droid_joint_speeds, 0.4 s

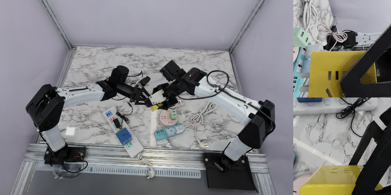R joints 48 100 90 -57 -22 -70, 225 -56 193, -4 52 -85, 84 47 25, 59. L joints -42 108 68 10 64 -56, 231 -22 187, -32 -92 -23, -18 -17 97, 58. Camera -114 -29 872, 47 3 -88, 4 -100 -1

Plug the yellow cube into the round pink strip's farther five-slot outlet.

[0.00, 0.01, 0.02, -0.04, 0.01, 0.00, 0.81, 0.00, 0.00, 0.00, 0.00, 0.00, 0.00, 0.14]
